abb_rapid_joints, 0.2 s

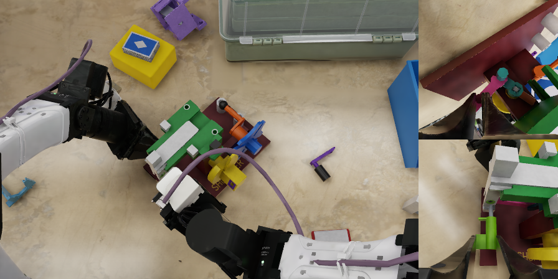R joints 70 96 38 32 28 2, 201 63 84, 68 61 -41, 71 -69 15, 26. L joints -13 104 58 -24 36 -58, 303 106 57, 10 -63 -77, 58 -59 56, 11. Camera 1 1 849, 38 1 -93, 0 -100 -1
T_ROB_R: MoveAbsJ [70.0,95.7,37.9,32.0,27.7,2.0], vmax, fine, tool0;
T_ROB_R: g_MoveTo 26.0;
T_ROB_L: MoveAbsJ [-13.5,104.5,57.8,-24.1,36.0,-58.0], vmax, fine, tool0;
T_ROB_L: g_MoveTo 11.0;

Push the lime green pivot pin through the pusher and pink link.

T_ROB_R: g_MoveTo 0.4;
T_ROB_L: MoveAbsJ [-14.3,107.0,61.9,-32.0,33.2,-58.8], vmax, fine, tool0;
T_ROB_L: g_MoveTo 8.7;
